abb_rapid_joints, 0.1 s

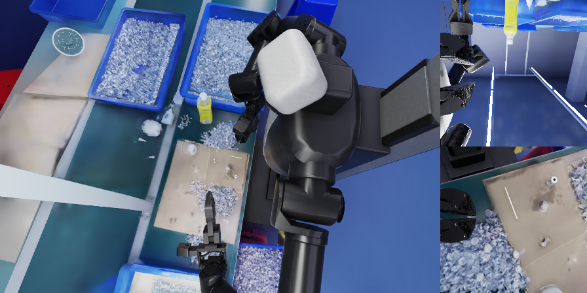R joints -29 -51 69 -141 -76 73 -38, 167 -65 29, 13 33 -94, 93 -38 0, 2. L joints 4 81 -43 -96 113 38 -82, 246 230 238, 26 -91 32, 0 33 94, 28. Camera 192 299 1047, 6 -30 -95, -98 -19 0
T_ROB_R: MoveAbsJ [-29.0,-50.6,68.6,-141.4,-75.6,72.6,-37.7], vmax, fine, tool0;
T_ROB_R: g_MoveTo 2.4;
T_ROB_L: MoveAbsJ [3.6,81.1,-43.4,-96.2,112.5,38.1,-81.5], vmax, fine, tool0;
T_ROB_L: g_MoveTo 27.7;

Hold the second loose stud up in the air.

T_ROB_R: MoveAbsJ [-30.4,-52.6,66.2,-145.7,-76.6,71.0,-35.0], vmax, fine, tool0;
T_ROB_R: g_MoveTo 0.0;
